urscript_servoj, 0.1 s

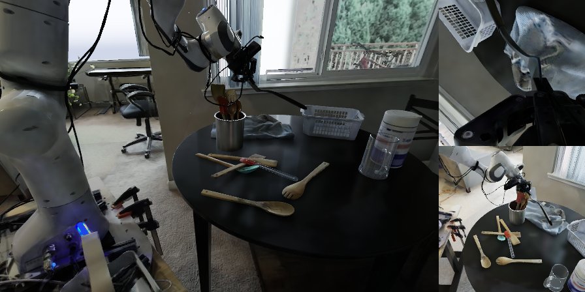R joints -12 17 17 -109 -41 164 -30, 760 64 302, 66 -8 -75, -69 34 -64, 3. Camera -4 -582 491, 59 67 -45, 74 -67 -2
servoj([-0.2106, 0.3042, 0.2945, -1.9039, -0.7161, 2.8633, -0.5155])
rq_move(247)

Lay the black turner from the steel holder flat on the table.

servoj([-0.2192, 0.3460, 0.2659, -1.8987, -0.7709, 2.9249, -0.5304])
rq_move(254)
